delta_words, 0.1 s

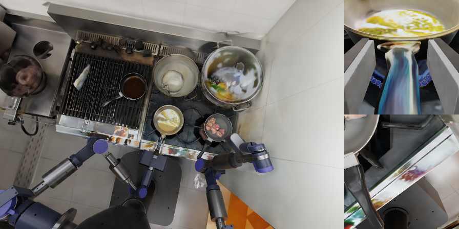R 338 1043 -40, -1 100 -4, 60 -2 -80, 90. L -69 1145 -6, 30 32 90, 95 0 -32, 34. Camera 1240, 0 99 14, 100 0 0

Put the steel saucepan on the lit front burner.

R left 2 down 1 tipaway 0 close 1 L down 1 tipaway 0 open 29
